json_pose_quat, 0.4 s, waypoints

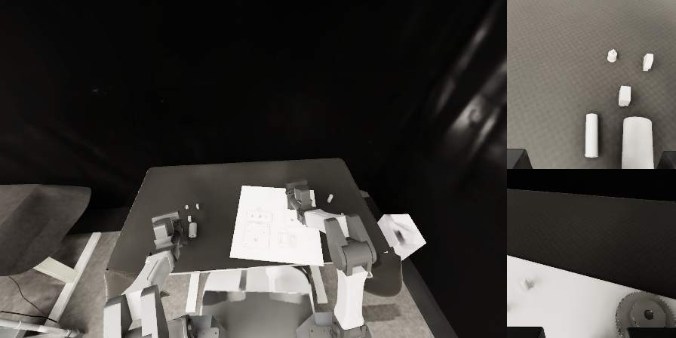R 527 -156 28, 85 15 -50, 17 -98 0, 15. L 335 343 50, 74 20 -64, 27 -96 0, 33. Camera -58 20 865, 70 0 -72, -2 -100 -2
{"right": {"position": [0.527, -0.156, 0.028], "rotation": [0.042, -0.862, -0.077, -0.499], "gripper": 0.015}, "left": {"position": [0.335, 0.343, 0.050], "rotation": [0.057, -0.898, -0.122, -0.419], "gripper": 0.033}}

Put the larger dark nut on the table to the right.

{"right": {"rotation": [0.042, -0.862, -0.076, -0.499], "gripper": 0.013}, "left": {"position": [0.334, 0.344, 0.050], "rotation": [0.058, -0.898, -0.123, -0.419]}}
